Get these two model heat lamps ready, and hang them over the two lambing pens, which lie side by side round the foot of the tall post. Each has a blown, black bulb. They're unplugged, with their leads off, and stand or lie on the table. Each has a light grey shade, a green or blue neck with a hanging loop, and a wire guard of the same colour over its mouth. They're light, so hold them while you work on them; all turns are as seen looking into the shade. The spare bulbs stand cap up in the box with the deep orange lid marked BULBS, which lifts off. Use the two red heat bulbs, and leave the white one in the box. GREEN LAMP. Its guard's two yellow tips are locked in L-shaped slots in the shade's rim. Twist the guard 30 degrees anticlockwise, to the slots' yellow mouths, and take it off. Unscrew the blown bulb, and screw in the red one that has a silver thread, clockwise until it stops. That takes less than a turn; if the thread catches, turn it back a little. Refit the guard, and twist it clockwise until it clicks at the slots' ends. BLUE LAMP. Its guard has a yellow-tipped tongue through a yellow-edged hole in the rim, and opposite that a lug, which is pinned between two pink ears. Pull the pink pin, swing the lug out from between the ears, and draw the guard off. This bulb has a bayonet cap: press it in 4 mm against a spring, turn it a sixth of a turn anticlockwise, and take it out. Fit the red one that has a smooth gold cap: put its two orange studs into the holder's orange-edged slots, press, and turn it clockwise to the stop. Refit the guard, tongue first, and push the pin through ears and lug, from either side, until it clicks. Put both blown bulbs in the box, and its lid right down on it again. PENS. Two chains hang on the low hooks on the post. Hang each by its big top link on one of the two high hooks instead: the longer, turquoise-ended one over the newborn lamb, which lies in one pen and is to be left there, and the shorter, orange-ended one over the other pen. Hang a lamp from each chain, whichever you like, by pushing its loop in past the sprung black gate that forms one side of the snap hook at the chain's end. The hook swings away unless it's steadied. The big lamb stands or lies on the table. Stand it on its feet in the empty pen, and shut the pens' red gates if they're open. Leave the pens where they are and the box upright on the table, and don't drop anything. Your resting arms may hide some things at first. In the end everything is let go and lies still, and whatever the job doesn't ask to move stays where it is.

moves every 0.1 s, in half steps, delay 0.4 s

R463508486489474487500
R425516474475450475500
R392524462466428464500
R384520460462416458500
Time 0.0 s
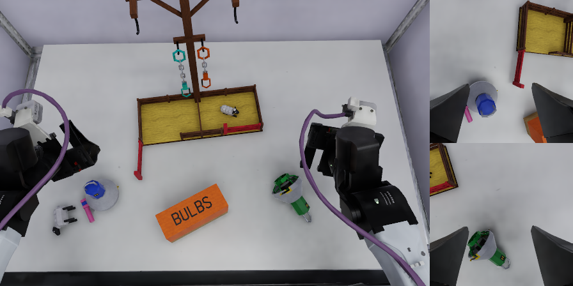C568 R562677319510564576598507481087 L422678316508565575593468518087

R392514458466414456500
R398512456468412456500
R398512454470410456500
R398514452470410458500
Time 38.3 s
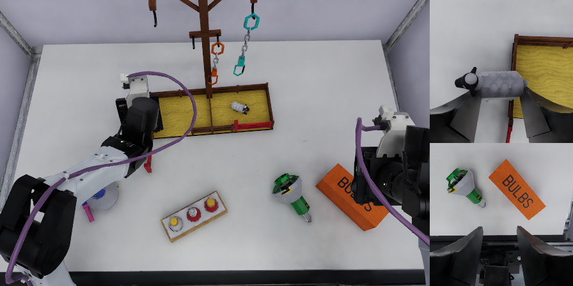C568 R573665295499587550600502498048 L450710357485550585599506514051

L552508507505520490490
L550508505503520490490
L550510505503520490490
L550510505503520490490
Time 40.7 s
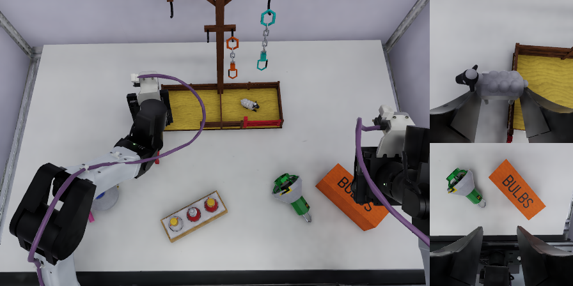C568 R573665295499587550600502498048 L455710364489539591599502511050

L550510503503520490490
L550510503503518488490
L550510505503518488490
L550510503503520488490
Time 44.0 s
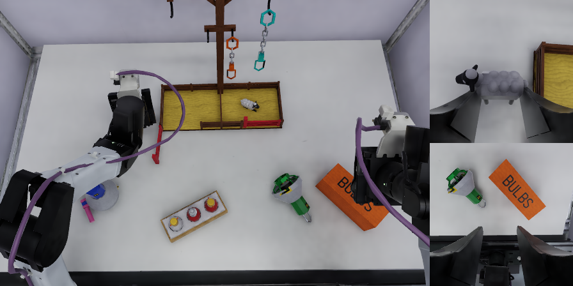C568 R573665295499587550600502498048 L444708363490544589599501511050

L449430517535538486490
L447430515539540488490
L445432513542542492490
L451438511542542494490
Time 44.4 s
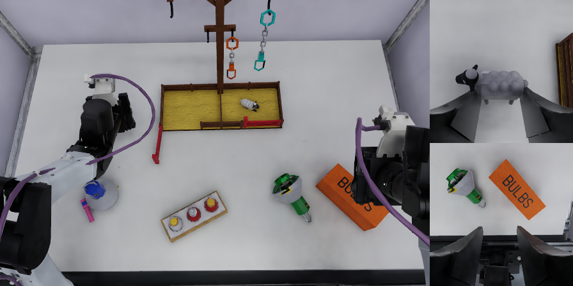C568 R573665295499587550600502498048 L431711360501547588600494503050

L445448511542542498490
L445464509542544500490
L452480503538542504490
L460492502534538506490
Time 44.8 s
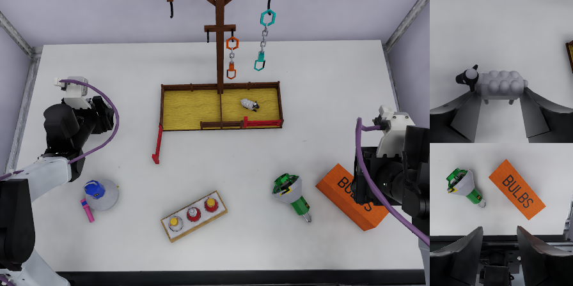C568 R573665295499587550600502498048 L418709360515540591599486490050

L476486505534534508490
L487480509534532508490
L491474514532526510490
L493470516530520510490
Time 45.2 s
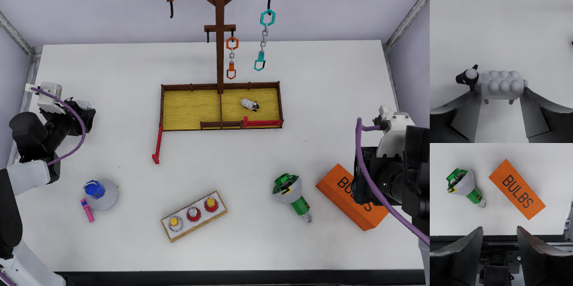C568 R573665295499587550600502498048 L406710361527530592596483477050

L497468518528514510490
L499472516526510509490
L497478516524508509490
L497480514522506509490
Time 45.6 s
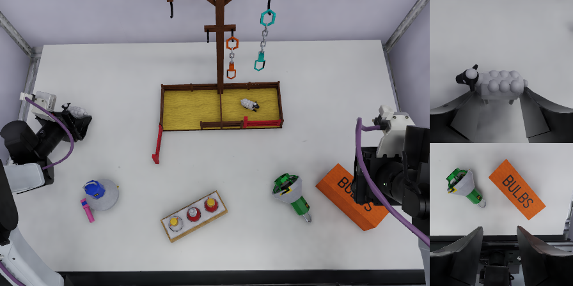C568 R573665295499587550600502498048 L402715359537525590593483467050

L497482514520506509490
L495480514520506509490
L495476514520506507490
L497472514518506507490
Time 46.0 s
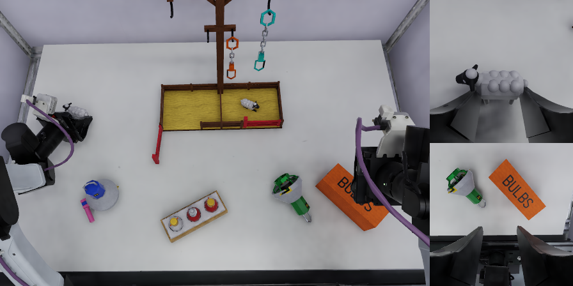C568 R573665295499587550600502498048 L403717360539522589592485464050

L495468514518506507490
L495464514518504507490
L495464514518504507490
L495464514518504507490
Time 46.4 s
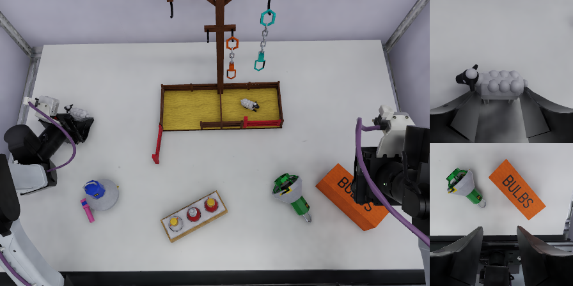C568 R573665295499587550600502498048 L403719360539522589592485463050

L495468512518504507490
L495474510514504507490
L498486504508502504490
L498496502
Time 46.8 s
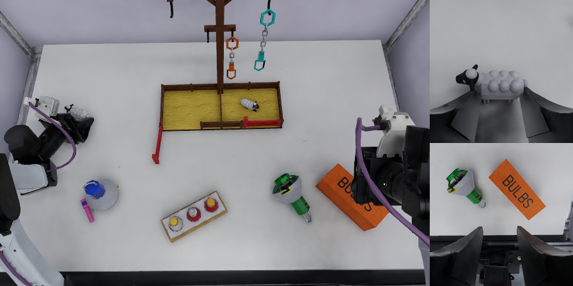C568 R573665295499587550600502498048 L403719360540521589592486463050

hold
hold
hold
hold
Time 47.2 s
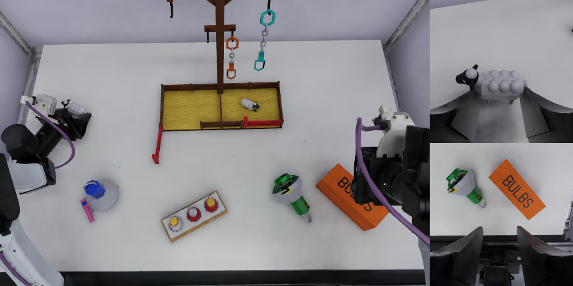C568 R573665295499587550600502498048 L402715362541516590591492460050

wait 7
L500512500
L500518500
L500520500
L500520502502500500490
L500516504
L500508504506500502490
L498504504508500502490
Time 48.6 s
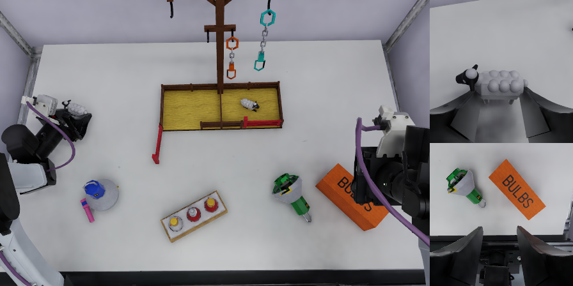C568 R573665295499587550600502498048 L402716362541517590591491460050

L500504504506500502490
L500504504
L500504502
hold
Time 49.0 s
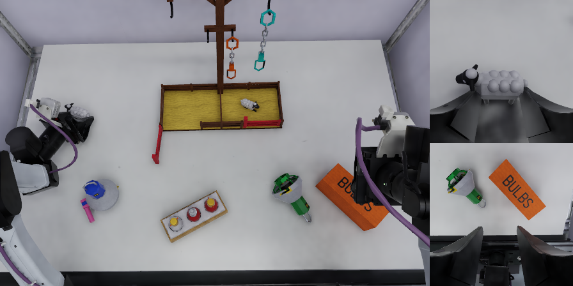C568 R573665295499587550600502498048 L402720361541517590591491460050

hold
hold
hold
hold
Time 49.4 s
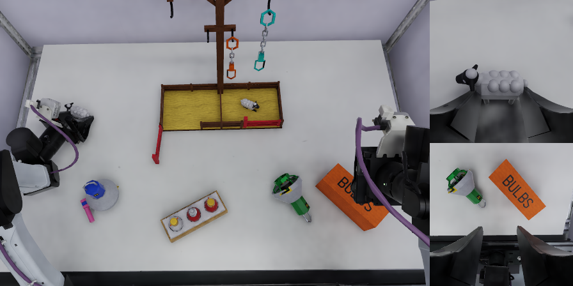C568 R573665295499587550600502498048 L402720362541516590591492460050

hold
hold
hold
hold
L500504498498500500537
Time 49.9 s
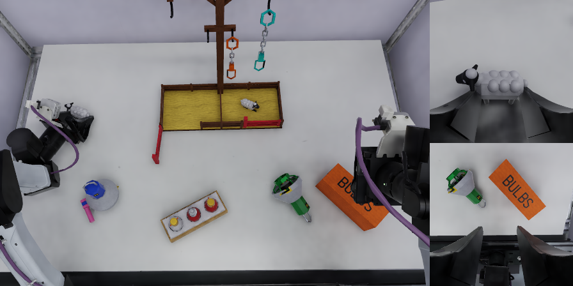C568 R573665295499587550600502498048 L402720362541515590591493460050

L500504498498500500537
L500504498498500500535
hold
hold
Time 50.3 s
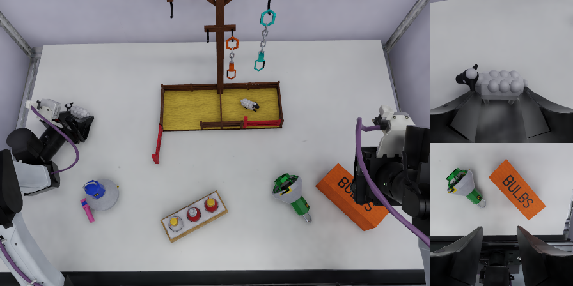C568 R573665295499587550600502498048 L402720362541515590591493460051

hold
hold
L493496490
L483492481
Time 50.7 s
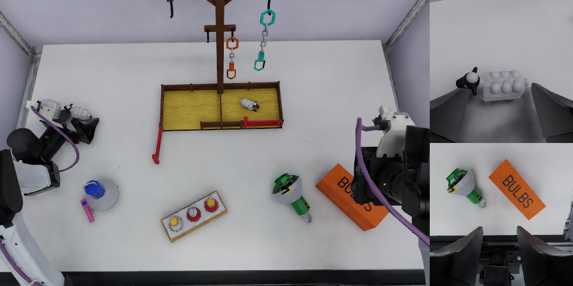C568 R573665295499587550600502498048 L402720362541515590591493460086

L476482465
L475470449
L483438449
L492404460
L519378483500504498500
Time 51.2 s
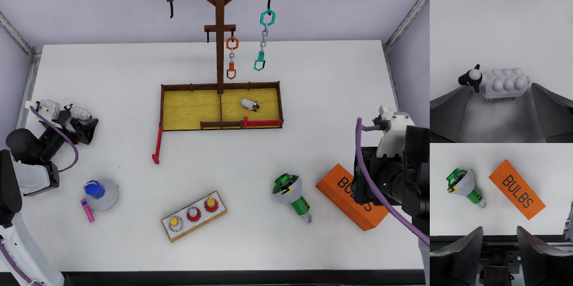C568 R573665295499587550600502498048 L401721361540516590592492460086

L542370494494504496500
L586414501473496489482
L622456507453490483482
L642486512441482483477
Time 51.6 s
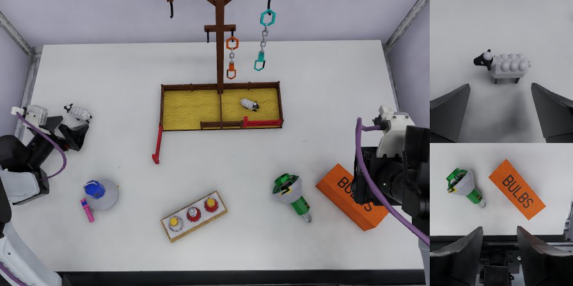C568 R573665295499587550600502498048 L396714355539517591592491462086

L636496511435474486489
L622498509436466497473
L612494508436462505480
L612490504441462513483
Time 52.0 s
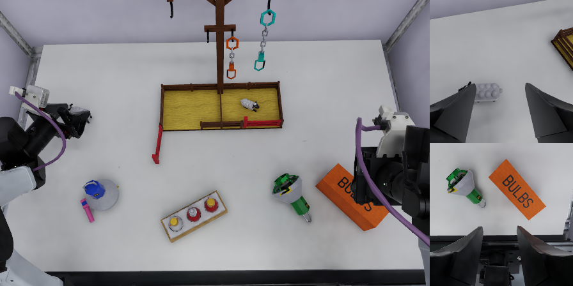C568 R573665295499587550600502498048 L409699357540524588591487462067

L610490502443462521500
L606508500446462529500
L604532494444464537500
L579558488452466539500
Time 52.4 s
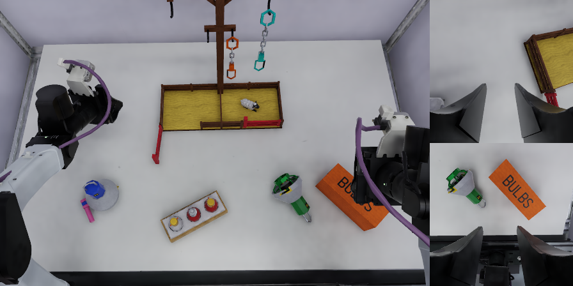C568 R573665295499587550600502498048 L434697361534547581594478474039

L557566487460470538500
L511582489473474527500
L482586499483478517500
L468560500491482510500
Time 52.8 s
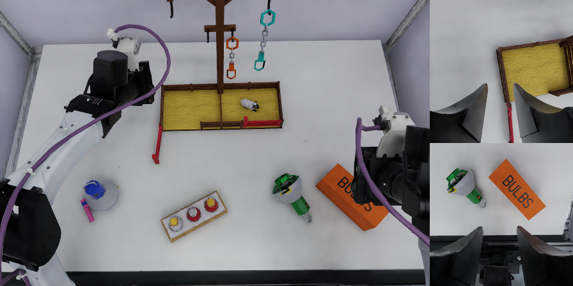C568 R573665295499587550600502498048 L457692366520565573598486486037

L476530503498488504500
L484512501502490502500
L488506501502492500500
L490504501502492500500
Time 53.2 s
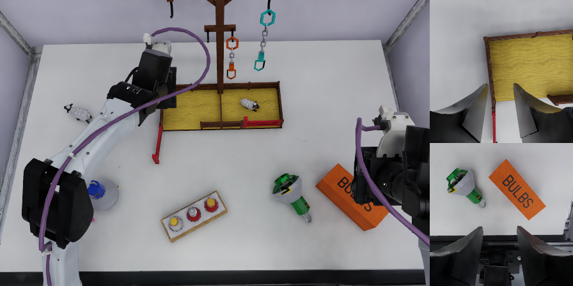C568 R573665295499587550600502498048 L464703365506577564600498494037

L492502504502492500500
L494502502502494500500
L494502502
hold
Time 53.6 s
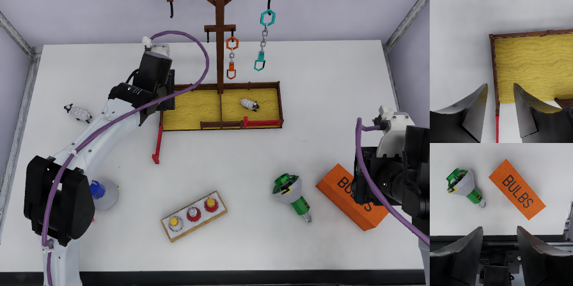C568 R573665295499587550600502498048 L462705365503577563600500496037

L498496502
L500494502
L502494502
L502494502
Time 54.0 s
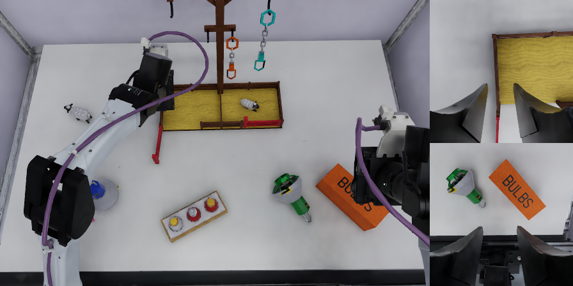C568 R573665295499587550600502498048 L462706365501577563600500498037

L502496502
L502496502
L502496500
L502496502
L502496502
L502496500
L502496500
L502496502
L502496502
L502496500
L502496500
L502496500
L496512502502498498500
L492524502
L490530501502496500500
L488538497
L490538497
L492540496
L490540493
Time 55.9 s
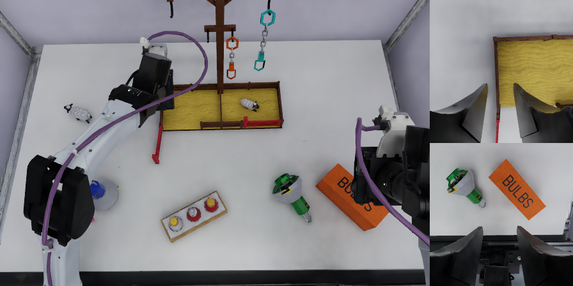C568 R573665295499587550600502498048 L461707366501576565600499499037

L490544493
L490544493
L490550493496496502500
L488554491494496502500
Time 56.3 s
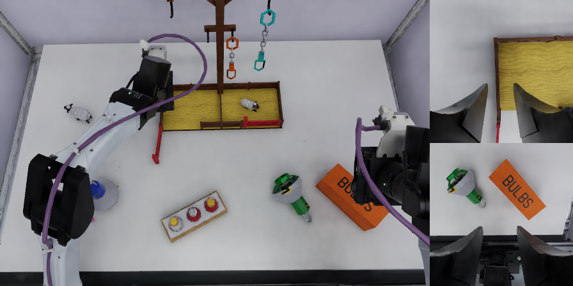C568 R573665295499587550600502498048 L461709366502575566600499499037

L490550491494496502500
L490544491494496502500
L491540489494496502500
L491538489494496504500
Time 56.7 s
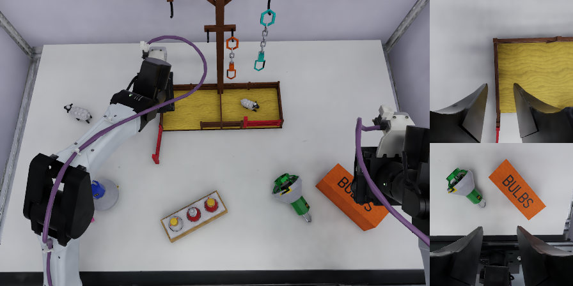C568 R573665295499587550600502498048 L461710366502574567600498499037

L489538487492496504500
L491534489492498504500
L492524492494498502500
L496510496
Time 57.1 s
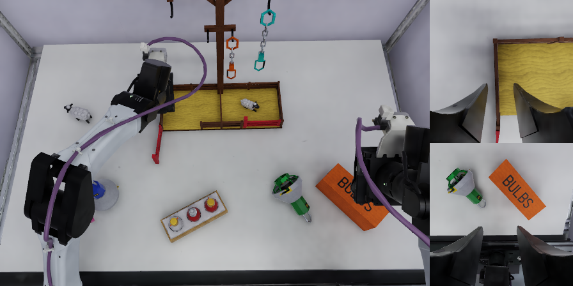C568 R573665295499587550600502498048 L461711367502574567600498499037

hold
hold
hold
hold
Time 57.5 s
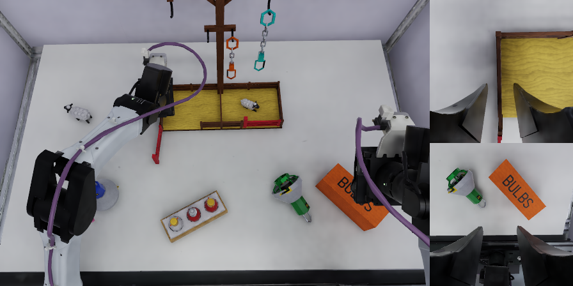C568 R573665295499587550600502498048 L460716365500576564600499501037

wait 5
L500496502
L502496502
L502496502
L502494502
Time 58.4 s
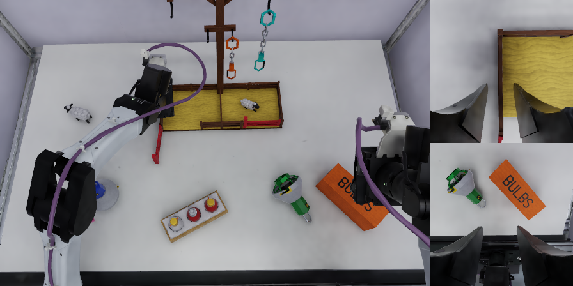C568 R573665295499587550600502498048 L460716365500577564600499501037

L502494502
L502496502
L502496502
L502496502
L502496502502500500463
L502496502502500500463
L500496502502500500477
L498496502
L500496502
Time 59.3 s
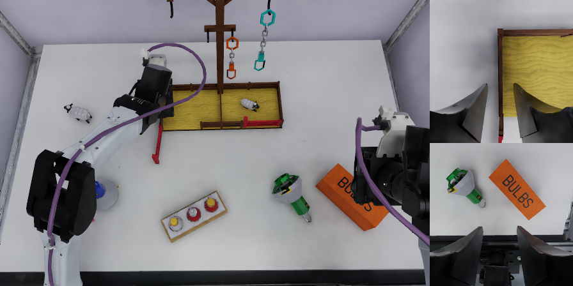C568 R573665295499587550600502498048 L460716365500577564600500501030

L500496502
L500496502
L500496502
L498496502
L498496502
L498496502
L498496502
L498496502
hold
L500496502
L500496502
L498496502
L498496502
L498496502
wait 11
L494498498
L488498493
L485498489500498500497
L479498487
L473498481498494500497
L465500476498494500497
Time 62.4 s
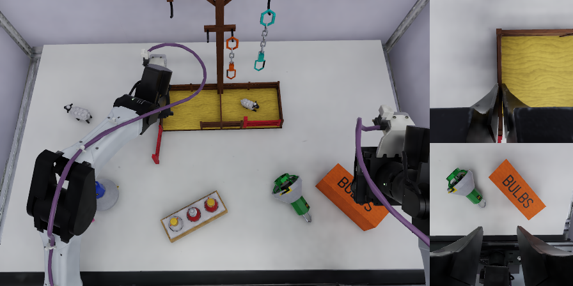C568 R573665295499587550600502498048 L460716365500577564600499501004

L459500472496492500497
L454500469496492500497
L452500469494492500497
L447500471494492500497
